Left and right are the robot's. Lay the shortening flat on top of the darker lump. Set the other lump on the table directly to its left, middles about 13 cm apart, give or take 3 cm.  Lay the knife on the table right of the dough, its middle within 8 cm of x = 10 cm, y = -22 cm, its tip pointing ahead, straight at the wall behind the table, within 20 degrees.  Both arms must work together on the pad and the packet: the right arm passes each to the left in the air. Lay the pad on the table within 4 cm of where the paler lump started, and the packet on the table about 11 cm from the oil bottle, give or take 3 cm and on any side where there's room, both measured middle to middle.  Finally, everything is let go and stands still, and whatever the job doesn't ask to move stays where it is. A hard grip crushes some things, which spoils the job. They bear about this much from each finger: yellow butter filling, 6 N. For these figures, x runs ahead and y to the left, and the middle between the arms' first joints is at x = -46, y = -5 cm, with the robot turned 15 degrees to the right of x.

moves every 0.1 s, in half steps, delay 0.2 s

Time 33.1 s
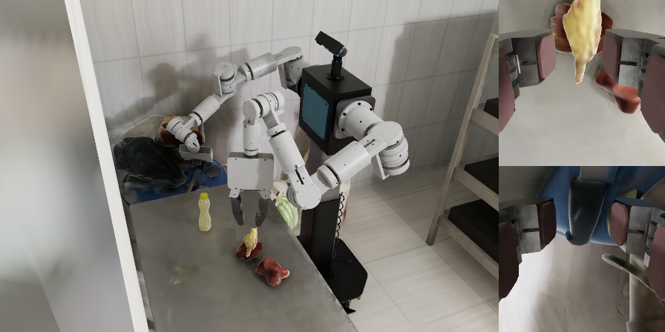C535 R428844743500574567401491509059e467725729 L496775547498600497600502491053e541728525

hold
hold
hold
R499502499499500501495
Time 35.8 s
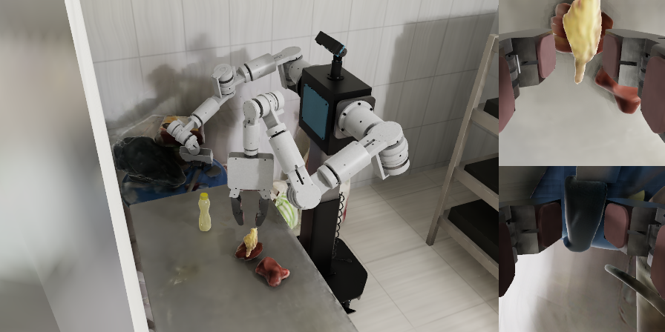C535 R428847744500574567401491510038e467728731 L496775547498600497600502491053e541728525

hold
hold
hold
hold
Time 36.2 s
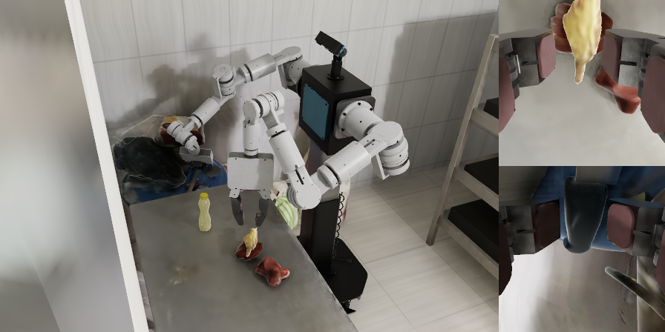C535 R428848744500574567401491510036e467728731 L496775547498600497600502491053e541728525

hold
R499498499
R499496499
R501492499
R500490500
R501486499
R504482496
R507480490
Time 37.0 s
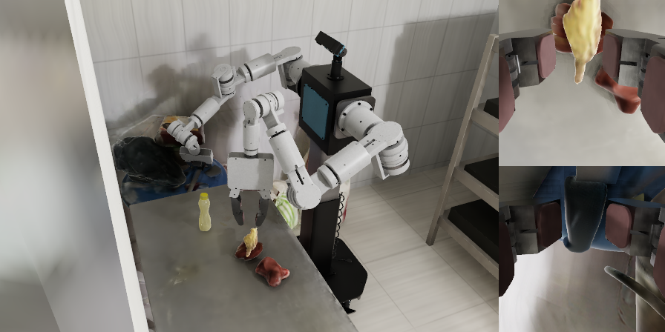C535 R429846743500574567401491509036e467727731 L496775547498600497600502491053e541728525

R509476484
R512478481500502500500
R514482478500502497500
R522478466498504496500
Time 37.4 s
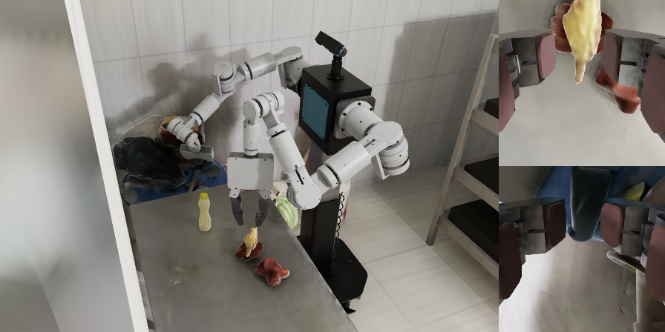C535 R430841741500574568401491510036e467724730 L496775547498600497600502491053e541728525

R529470456498506496500
R531466453498508493500
R531466453498508493500
R529464456500506494500
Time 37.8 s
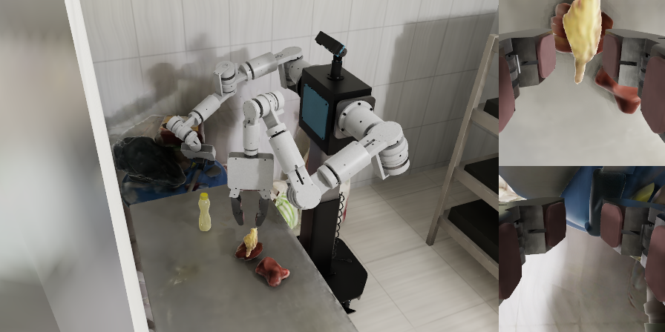C535 R436835733506574567401495514036e470723723 L496775547498600497600502491053e541728525

R527460457500506494500
R530450454490516499500
R531444453482522505500e461452559
R522434461482522508500
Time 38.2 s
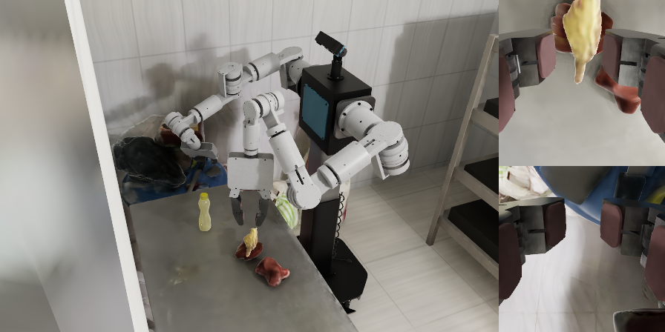C535 R444826723514576563402500522036e473718718 L496775547498600497600502491053e541728525

R519432464479524508500
R521430465479524508500
R519430466481524507500
R518430465481524507500
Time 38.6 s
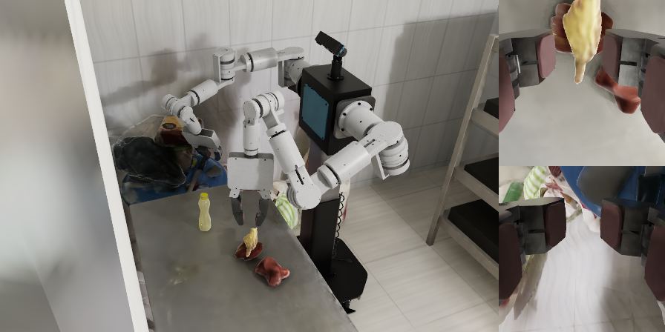C535 R449812715519585548408498540036e465707732 L496775547498600497600502491053e541728525

R519430466479524508500
R510460482488514505500
R499490499
hold
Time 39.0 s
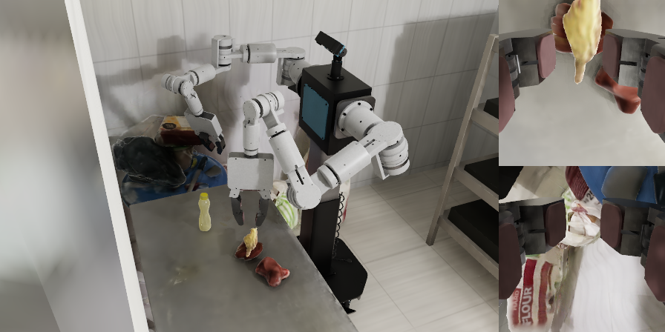C535 R453798708522592533417500555036e462700744 L496775547498600497600502491053e541728525

hold
hold
R501500499500500500518
R501498499500500500518
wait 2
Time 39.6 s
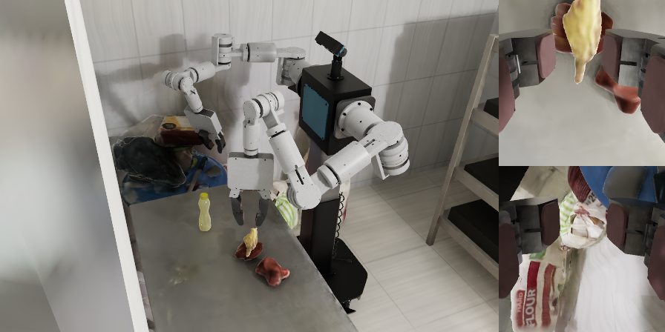C535 R453798708522592533416500555054e462699746 L496775547498600497600502491053e541728525

hold
hold
hold
hold
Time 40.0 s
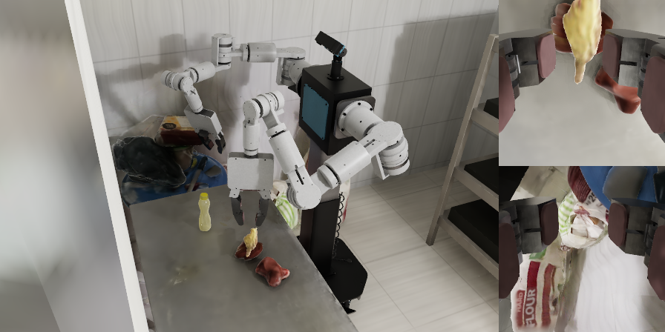C535 R453798708522592533416500555053e462700745 L496775547498600497600502491053e541728525

hold
R493514507503496500500e501506493
R477552523507488501500e501524484
R458594543513480501500e501544474
R446622567518470500500e504562466
R439628583523464499500e508570464
R438620587524460497500e512572460
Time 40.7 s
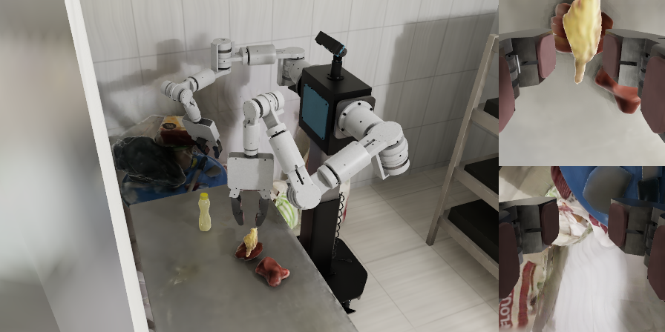C535 R444816717515588544409495541053e462707741 L496775547498600497600502491053e541728525

R442600582524462497500e515566465
R456572568521468497500e514554472
R475542540513480498500e510532482
R494516513504494498500e505514491
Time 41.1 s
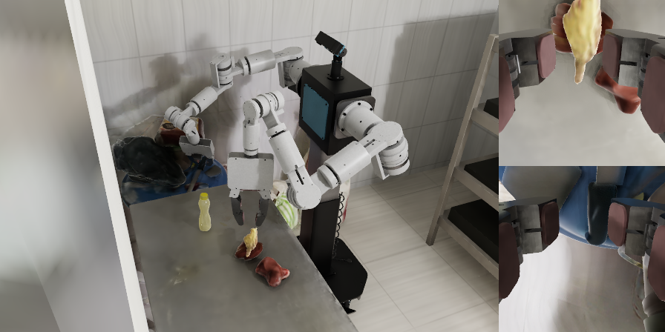C535 R431837734501579561401492512053e464719735 L496775547498600497600502491053e541728525

hold
hold
hold
hold
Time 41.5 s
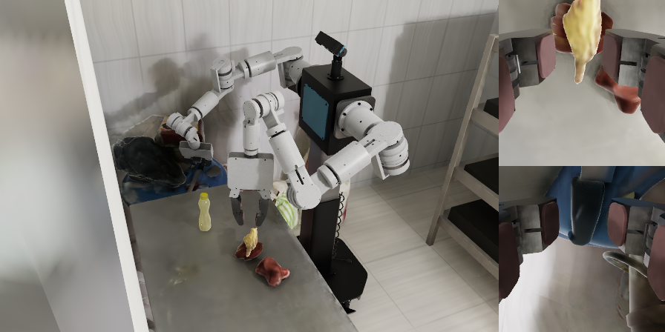C535 R429839737499578563401492509053e465722734 L496775547498600497600502491053e541728525

R497514516e496508510
R493538544e490518532
R493540550e491520537
R497518527e495510517
R500504506
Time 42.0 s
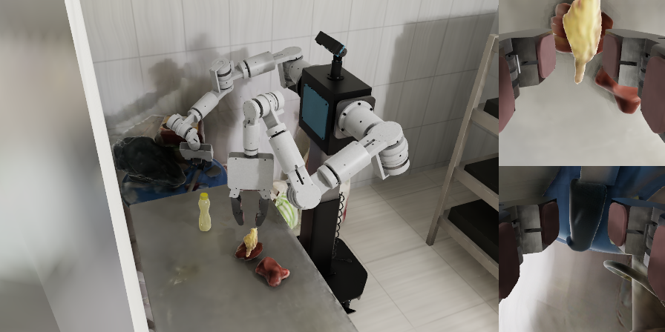C535 R428845743500578563401493509053e464724737 L496775547498600497600502491053e541728525

hold
hold
hold
R500502500
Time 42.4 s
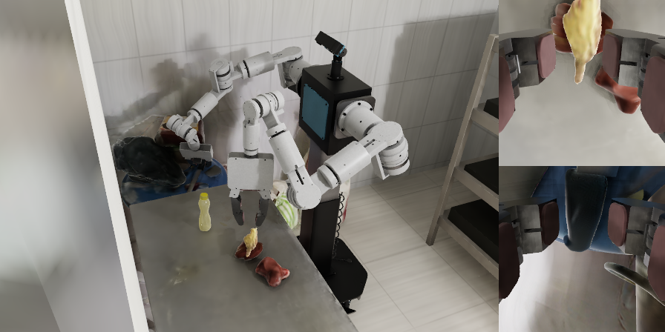C535 R428846744500578563401493509053e463725739 L496775547498600497600502491053e541728525

hold
R500504500
R500504500
R500504500
R500504500
R501506501
R501506501
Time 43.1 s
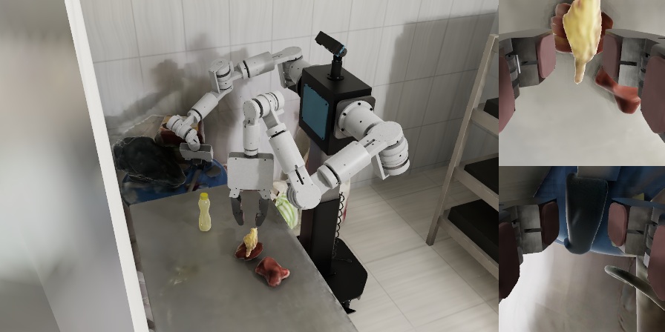C535 R429847743500578563401493509053e463725739 L496775547498600497600502491053e541728525

hold
R500504500
R500504500
R500504500
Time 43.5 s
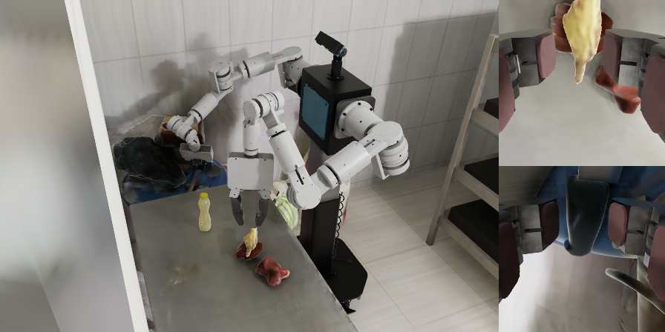C535 R429847743500578563401493509053e464726739 L496775547498600497600502491053e541728525

R500504500
R501504501
R500500500
R500500500
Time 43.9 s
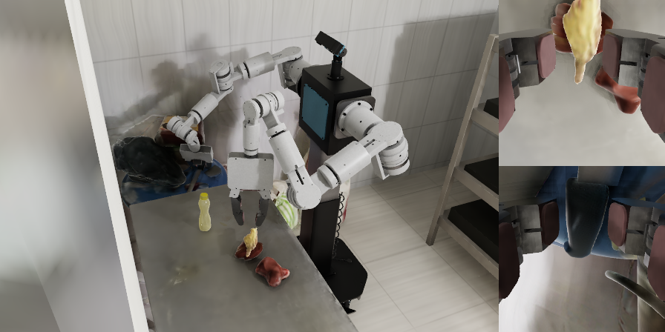C535 R429848743500578563401493509053e464726739 L496775547498600497600502491053e541728525

R500500500
R500498500
R500496500
hold
R500500500500500500493
R500504500500500500493
R500506500500500500496
R500504500500500500492
R500502500500500500509
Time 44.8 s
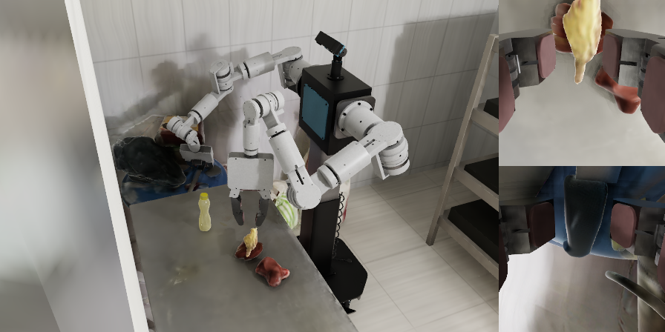C535 R429848743500578563401493509036e464726739 L496775547498600497600502491053e541728525

R500504500500500500492
R500504500
hold
R500502500500500500505
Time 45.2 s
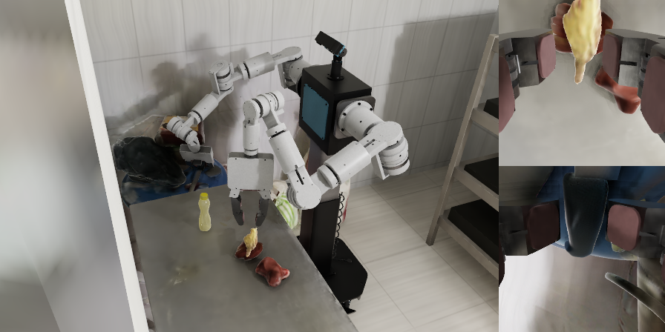C535 R429848743500578563401493509029e464727738 L496775547498600497600502491053e541728525

R500502500
R500502500500500500506
hold
hold
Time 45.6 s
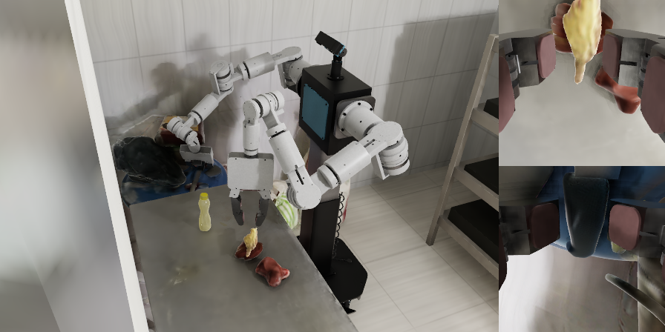C535 R428849743500578563401492509025e464727738 L496775547498600497600502491053e541728525

hold
hold
R500500500500500500505
hold
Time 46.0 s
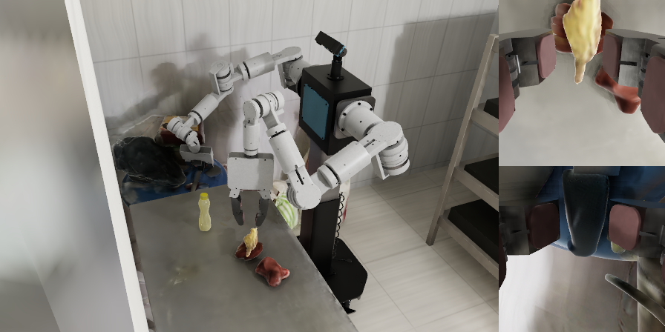C535 R428849743500578563401492509027e464727738 L496775547498600497600502491053e541728525

R500500500500500500506
hold
hold
hold
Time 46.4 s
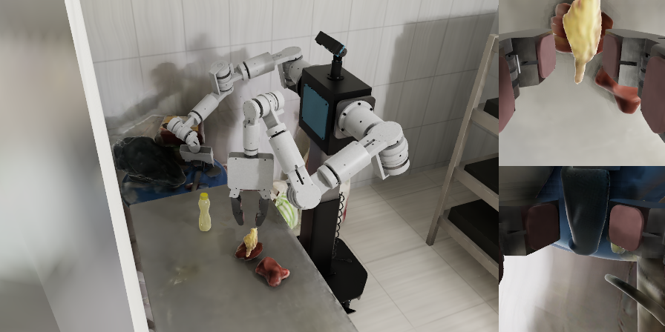C535 R428849743500578563401492509030e464727738 L496775547498600497600502491053e541728525

hold
R500502500500500500505
hold
R501500499500500500506
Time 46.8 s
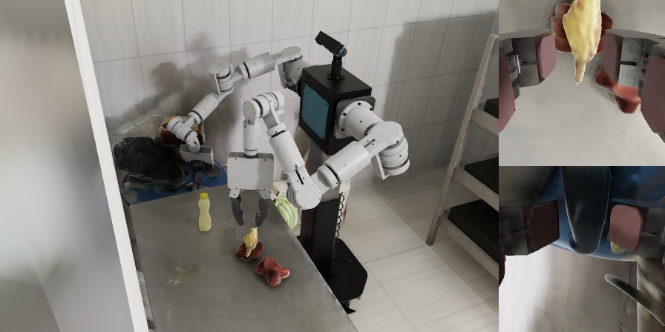C535 R428849743500578563401492509026e464727738 L496775547498600497600502491053e541728525

hold
hold
R500500500500500500505
hold
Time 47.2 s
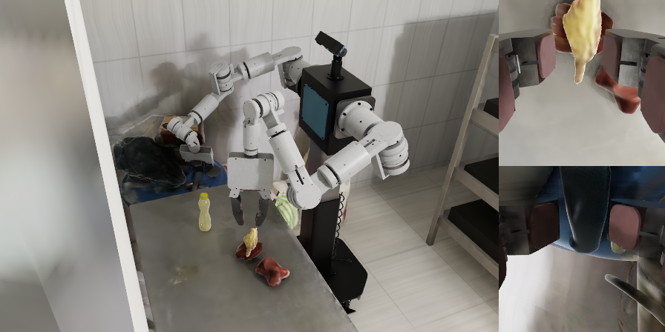C535 R428849743500578563401492509028e464727738 L496775547498600497600502491053e541728525

R500500500500500500507
hold
hold
hold
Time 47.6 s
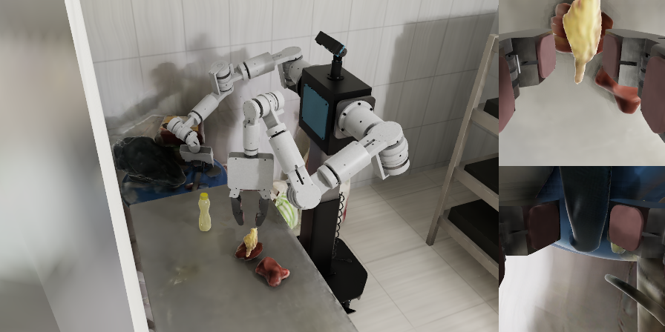C535 R428849743500578563401492509030e464727738 L496775547498600497600502491053e541728525

hold
R500500500500500500506
hold
hold
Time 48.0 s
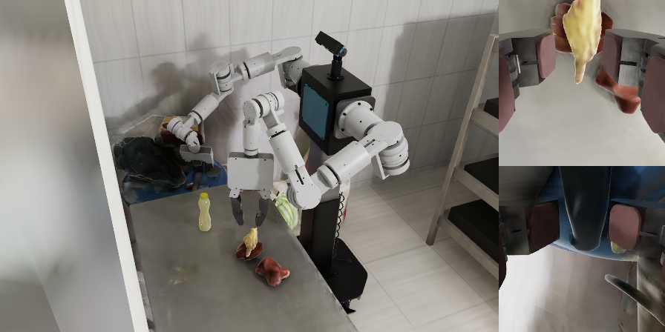C535 R428849743500578563401492509025e464727738 L496775547498600497600502491053e541728525

hold
hold
R500500500500500500506
hold
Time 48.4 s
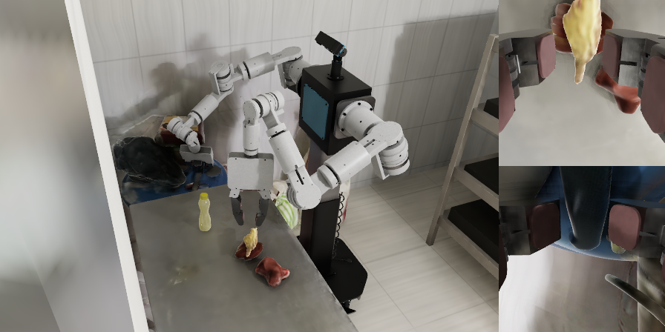C535 R428849743500578563401492509027e464727738 L496775547498600497600502491053e541728525

R500500500500500500505
hold
hold
R500500500500500500506
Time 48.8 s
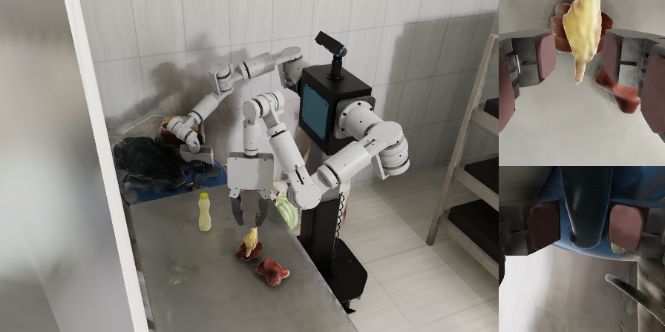C535 R428849743500578563401492509029e464727738 L496775547498600497600502491053e541728525

hold
R500500500500500500505
hold
R501504501
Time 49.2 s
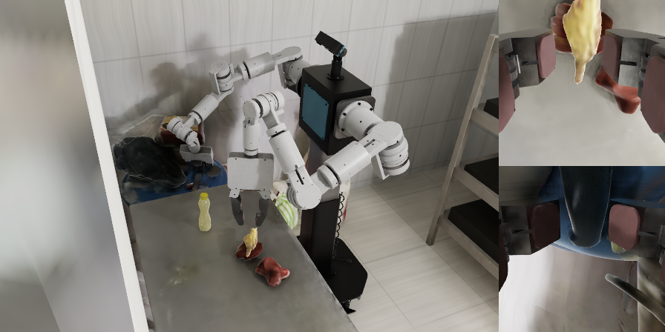C535 R428849743500578563401492509024e464727738 L496775547498600497600502491053e541728525

R503508500
R503504503
R501500501500500500506
hold
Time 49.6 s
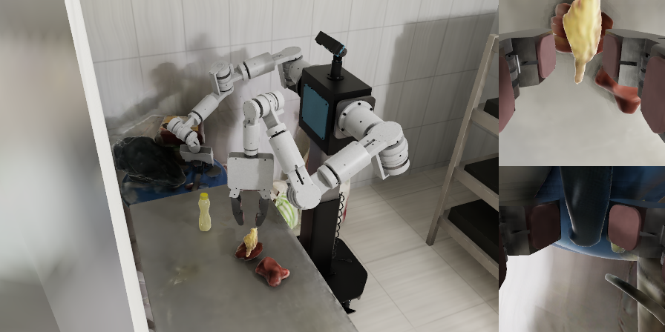C535 R428849743500578563401492509030e464727738 L496775547498600497600502491053e541728525

hold
R500500500500500500505
hold
R500500500500500500505
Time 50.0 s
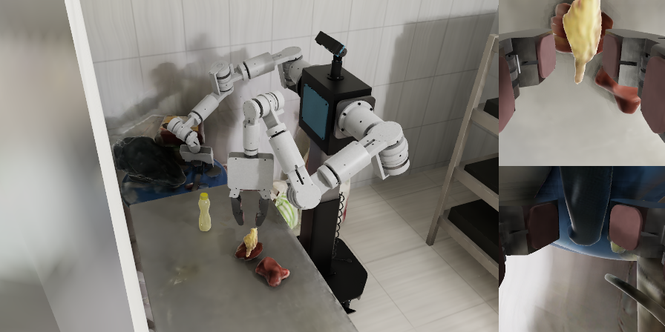C535 R428849743500578563401492509027e464727738 L496775547498600497600502491053e541728525

hold
R500498500
R500494500
R500490500
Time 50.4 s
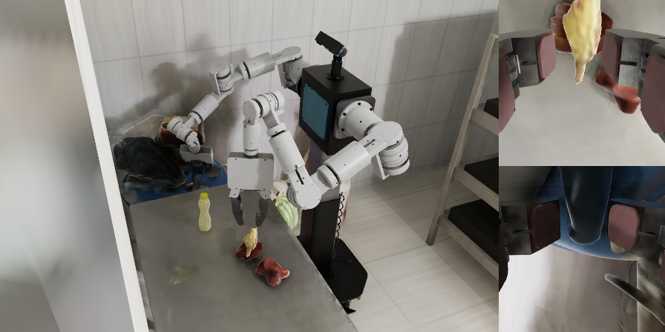C535 R428849743500578563401492509028e464727738 L496775547498600497600502491053e541728525

R499488499500500500506
R500486497
R504482496500500500505
R507478490
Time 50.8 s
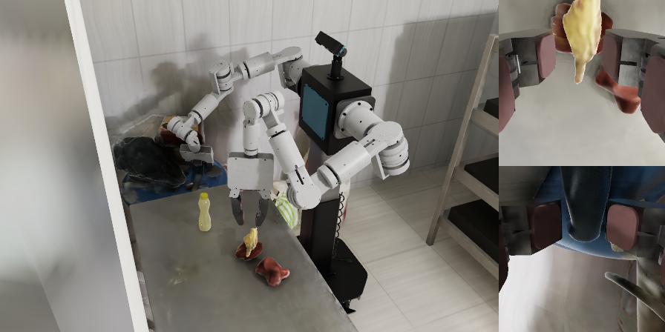C535 R429847743500578563401493509027e464726738 L496775547498600497600502491053e541728525

R509474484
R505484491
R500496497
hold
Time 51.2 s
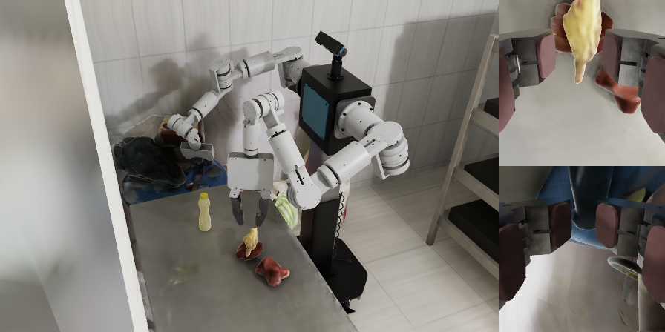C535 R430843742500577563401492509026e463724738 L496775547498600497600502491053e541728525

hold
hold
hold
hold
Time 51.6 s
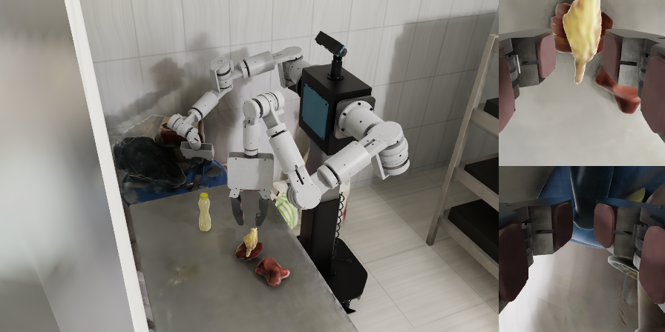C535 R430843742500577563401492509029e463723739 L496775547498600497600502491053e541728525

R509498492496502502508
R519498485492504503508
R520496483492504503500
R509498492
R511498491495502503516
